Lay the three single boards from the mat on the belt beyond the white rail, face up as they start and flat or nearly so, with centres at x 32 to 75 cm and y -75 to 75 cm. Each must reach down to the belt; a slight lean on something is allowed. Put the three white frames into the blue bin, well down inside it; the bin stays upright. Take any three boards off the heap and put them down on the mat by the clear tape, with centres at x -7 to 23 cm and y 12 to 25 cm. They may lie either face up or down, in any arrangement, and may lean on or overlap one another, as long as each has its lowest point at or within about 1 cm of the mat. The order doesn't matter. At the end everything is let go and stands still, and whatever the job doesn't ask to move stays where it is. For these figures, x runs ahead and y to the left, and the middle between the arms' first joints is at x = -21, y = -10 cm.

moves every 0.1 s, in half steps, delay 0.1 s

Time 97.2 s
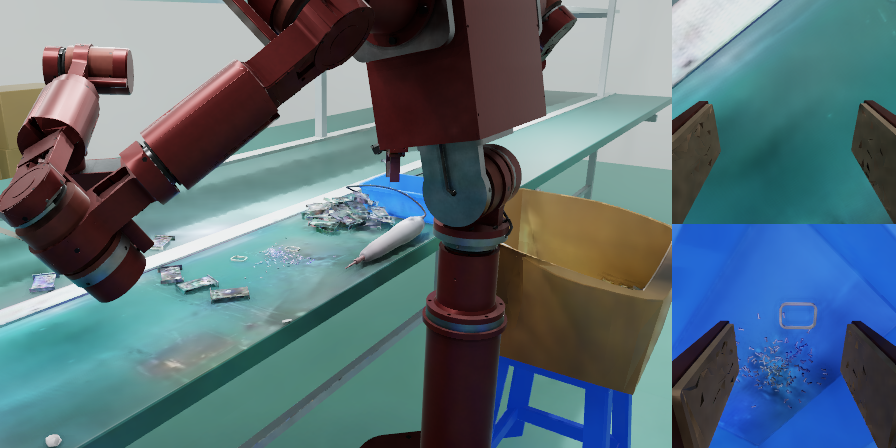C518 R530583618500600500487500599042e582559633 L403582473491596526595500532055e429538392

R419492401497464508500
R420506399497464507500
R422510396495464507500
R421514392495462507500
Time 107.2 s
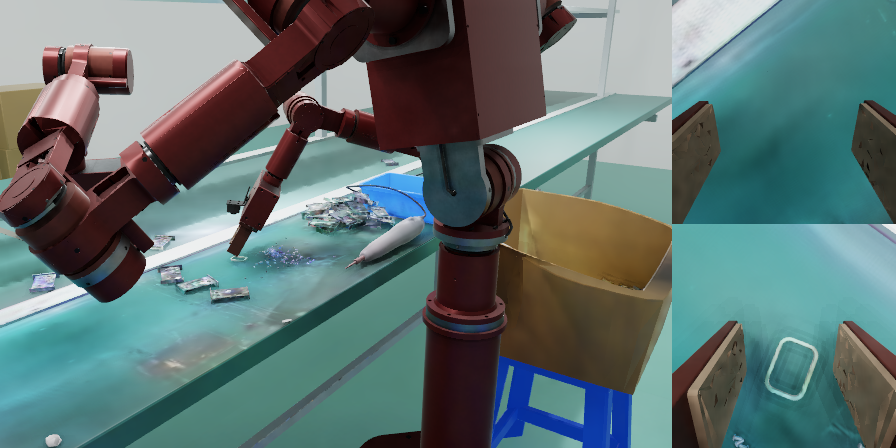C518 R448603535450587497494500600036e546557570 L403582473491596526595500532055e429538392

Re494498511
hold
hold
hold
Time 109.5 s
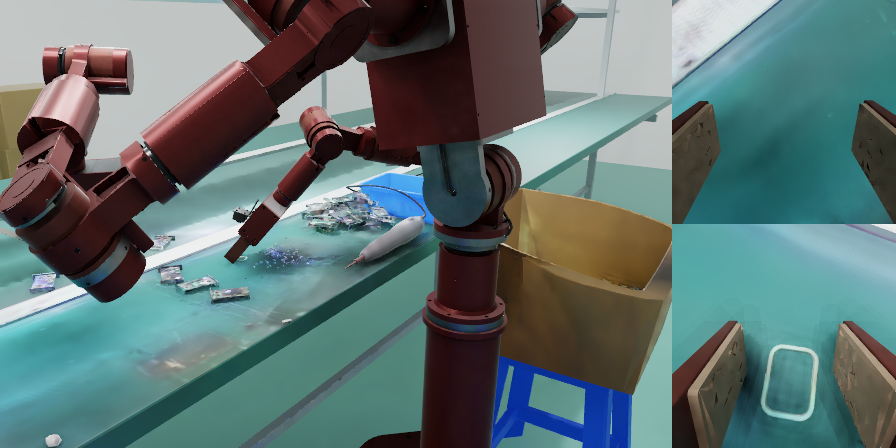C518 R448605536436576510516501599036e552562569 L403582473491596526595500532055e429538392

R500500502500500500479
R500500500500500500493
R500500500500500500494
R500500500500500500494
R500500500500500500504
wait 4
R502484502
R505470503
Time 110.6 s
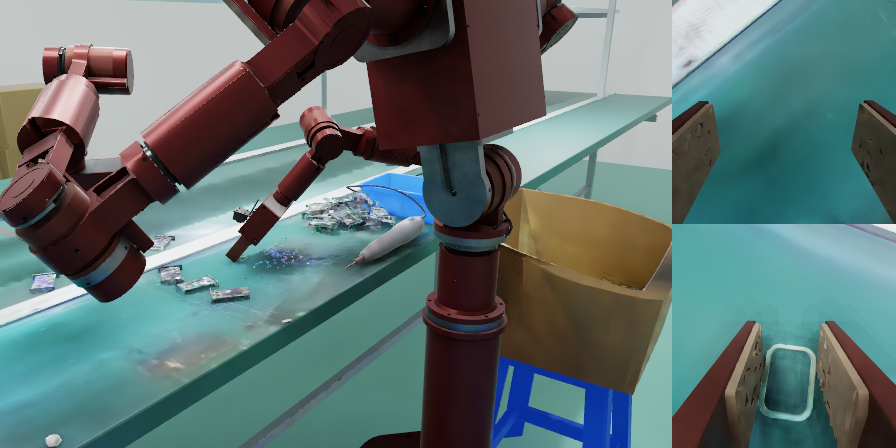C518 R449605536436576510516501599021e553562571 L403582473491596526595500532055e429538392

R528454522502494498500
R551444541503486495500
R576456564505478493500e530526593
R597474579507470491500e543528615
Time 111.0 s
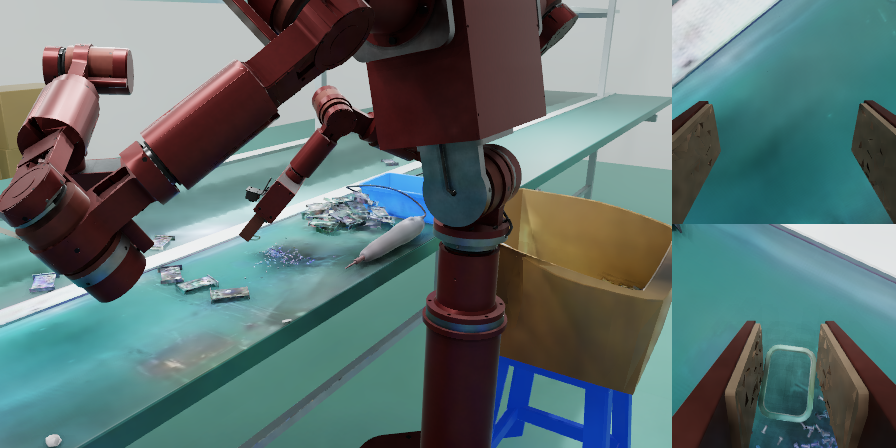C518 R459595543438579505506498600021e557565581 L403582473491596526595500532055e429538392

R604482588508464487500
R601478584508460487500
R602480588508458487500
R604480588508456485500
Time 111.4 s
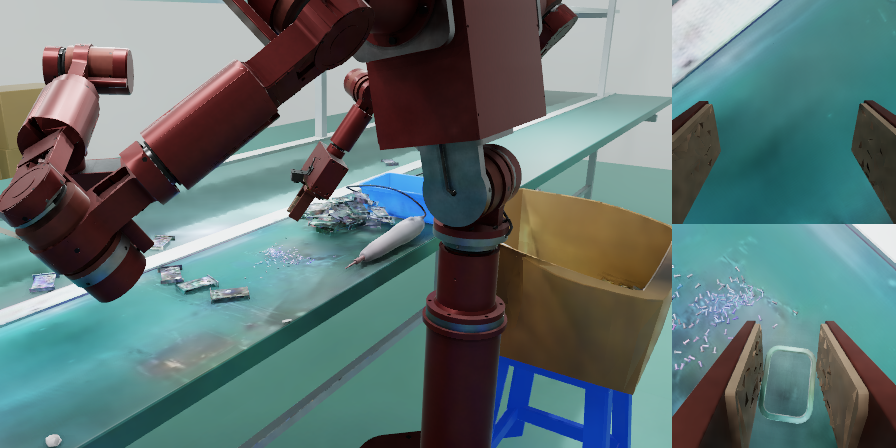C518 R482590561447584492475493596021e566567605 L403582473491596526595500532055e429538392

R604480588510454482500
R604482588512452482500
R601482584510452484500e554478577
R604484586510454482500e558478566
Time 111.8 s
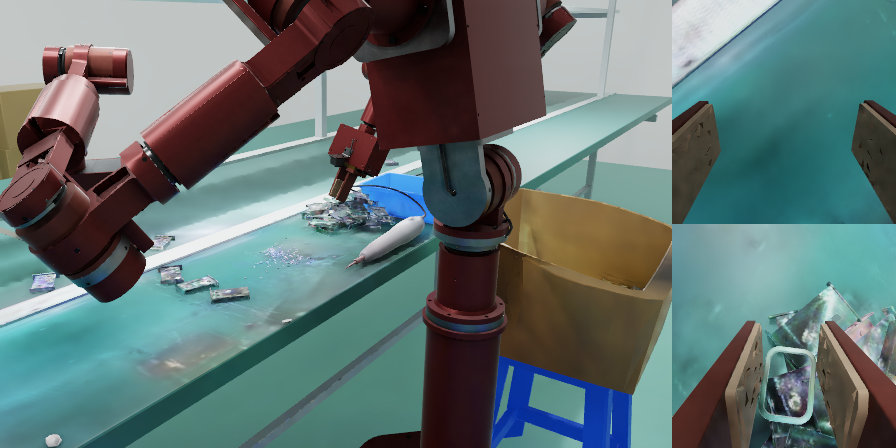C518 R504586580463591482440491580021e577562626 L403582473491596526595500532055e429538392

R604484586510458484500
R603484584508460487500
R604486586508462487500
R606490587508462487500e577472543
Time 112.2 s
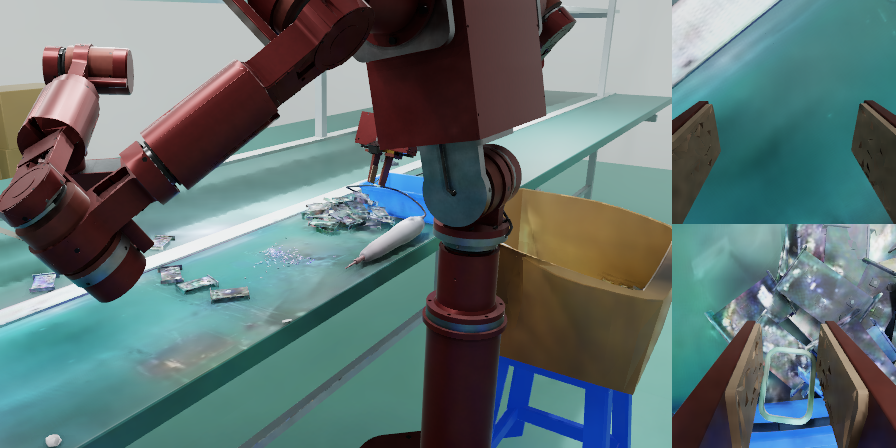C518 R527583598480596479417495556021e592556639 L403582473491596526595500532055e429538392

R604504586508466487500e591476529
R601516582508470487500
R569552557505482491500
R537584531
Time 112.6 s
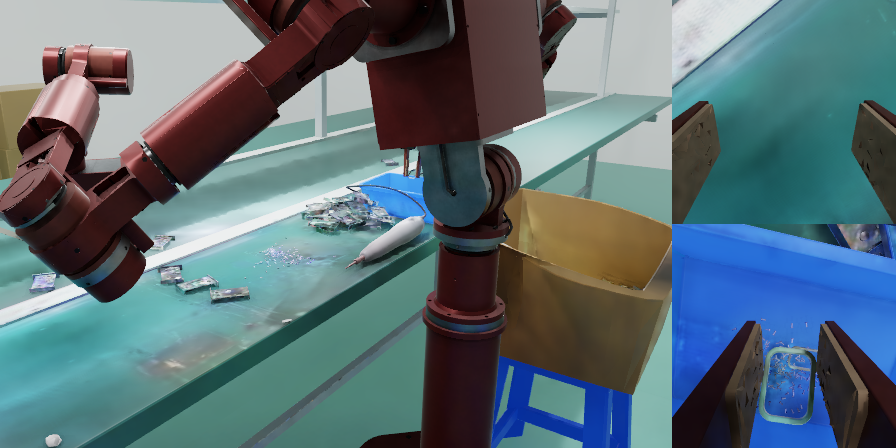C518 R545587614492598481407499535021e609550645 L403582473491596526595500532055e429538392

R518582513
R507568503
R502548500e517514477
R502530498e509514480
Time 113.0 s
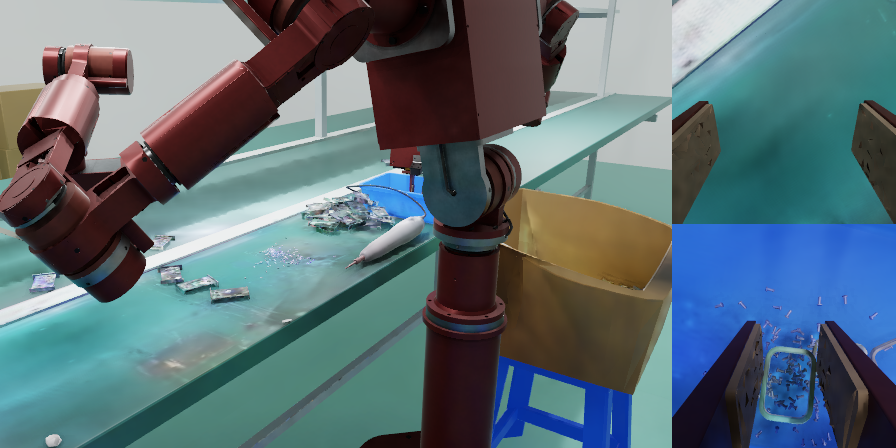C518 R548602616493598481407500536021e620551642 L403582473491596526595500532055e429538392

R502514498500498500522
R500504500500498500522
R500500500500500500506
hold
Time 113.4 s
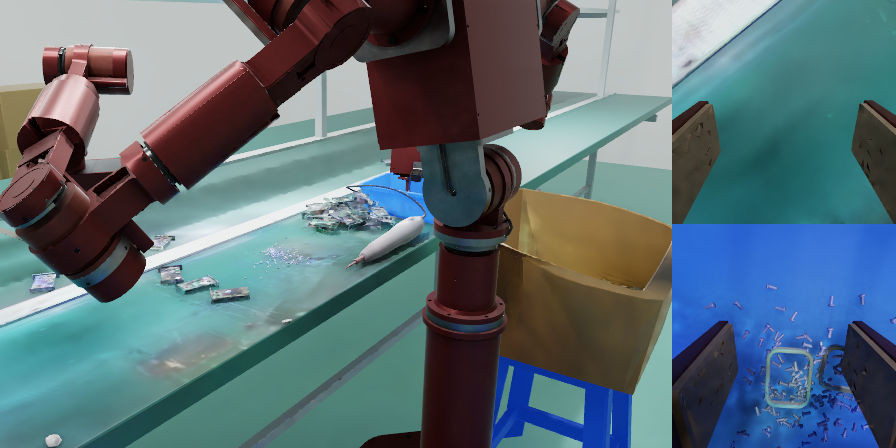C518 R548604615493598481406500535043e620552640 L403582473491596526595500532055e429538392

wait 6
R500486500
R500470500
R498440500
R498414500
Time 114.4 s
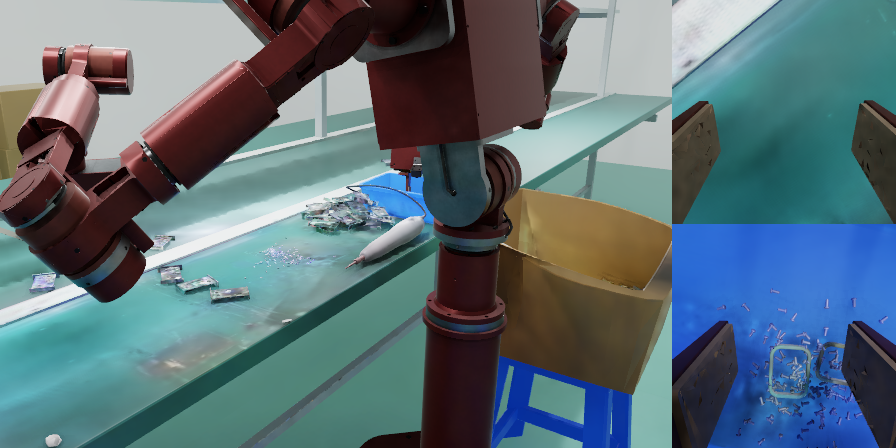C518 R548597615493598480406500535043e617551642 L403582473491596526595500532055e429538392

R498418500
R498426502
R500450500
R500470500e477504497
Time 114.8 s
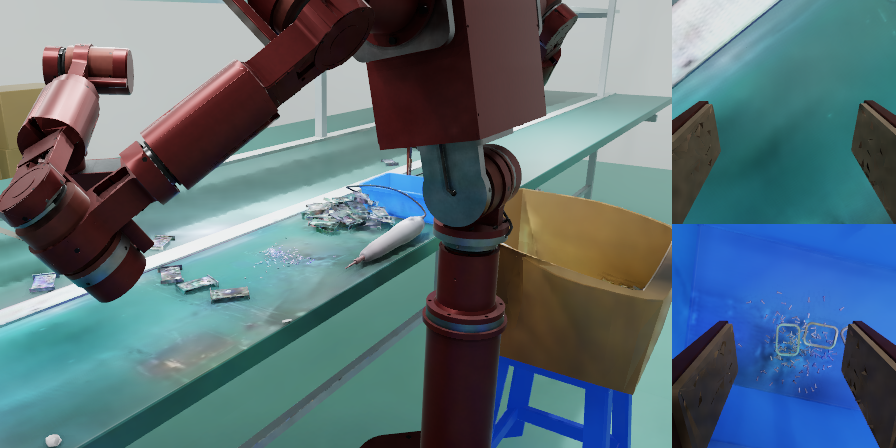C518 R548582615493598481407500536043e611549645 L403582473491596526595500532055e429538392

R500486500e487508494
hold
hold
hold
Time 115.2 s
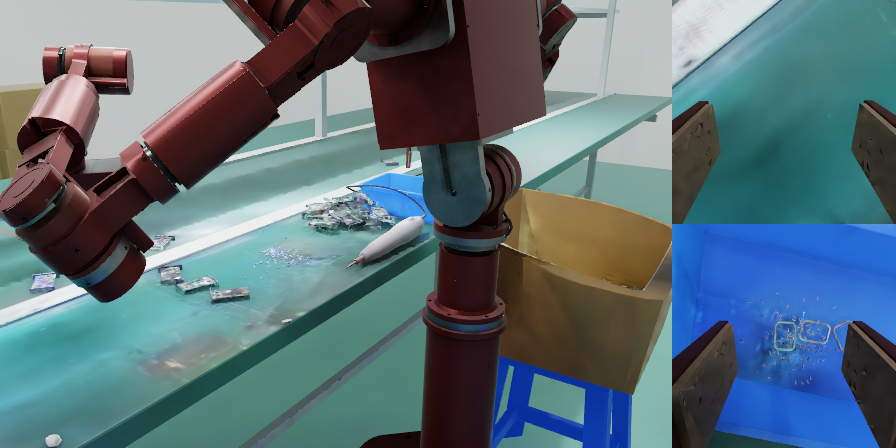C518 R548580615492598481407500535043e608550645 L403582473491596526595500532055e429538392

hold
hold
hold
hold
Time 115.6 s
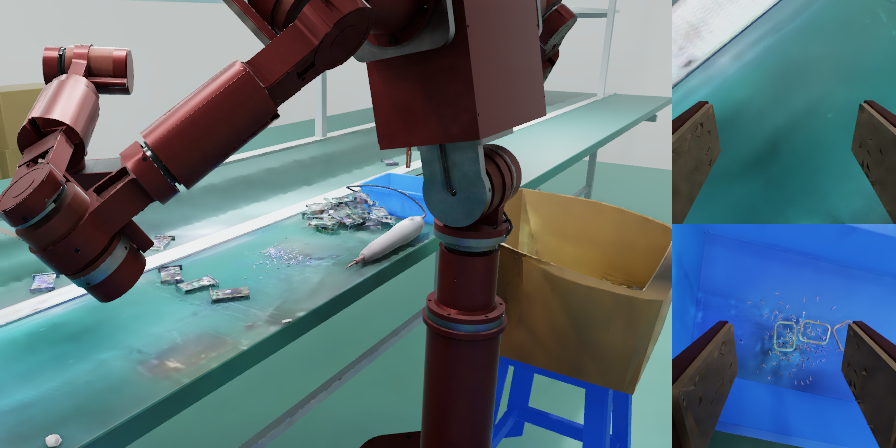C518 R548580615492598481407500535043e608550645 L403582473491596526595500532055e429538392

hold
hold
hold
hold
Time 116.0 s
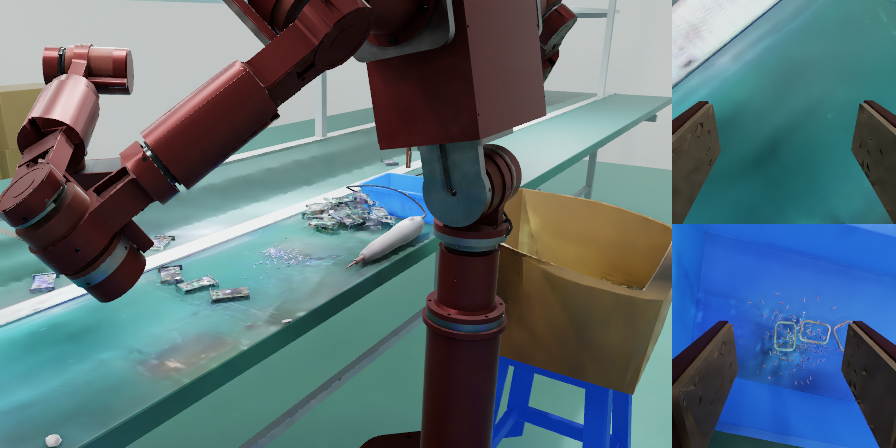C518 R548580615492598481407500535043e608550645 L403582473491596526595500532055e429538392

hold
hold
hold
hold
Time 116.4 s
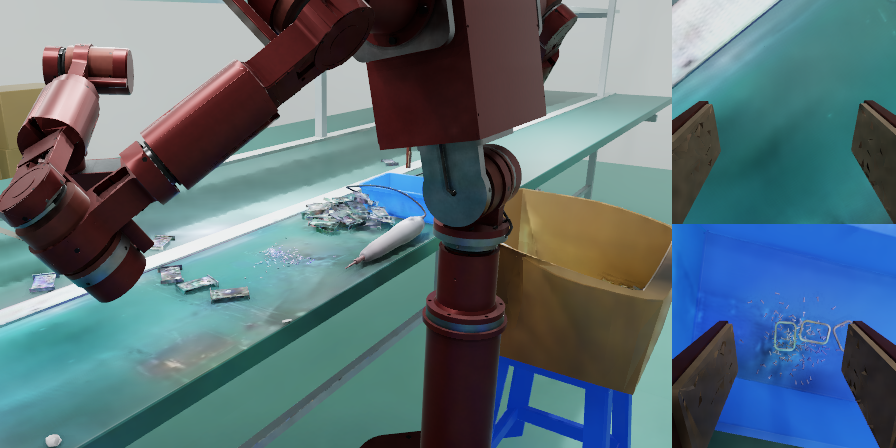C518 R548580615492598481407500535043e608550645 L403582473491596526595500532055e429538392

done
